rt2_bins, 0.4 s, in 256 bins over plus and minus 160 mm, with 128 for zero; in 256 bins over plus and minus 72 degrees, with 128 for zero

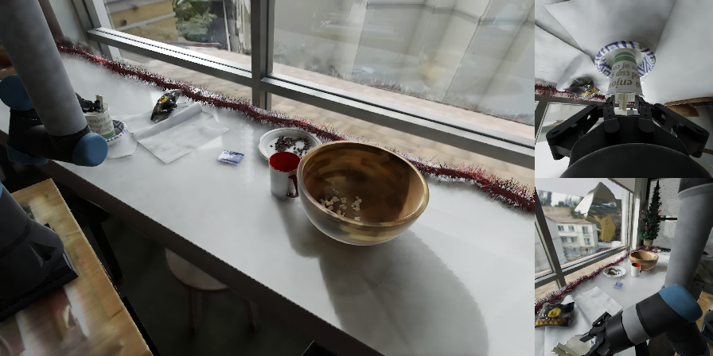R 294 427 133, 50 64 -59, -79 61 0, 40. Camera 137 -539 587, 52 53 -67, 73 -68 2

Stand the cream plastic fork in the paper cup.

0 121 100 159 128 128 128 134
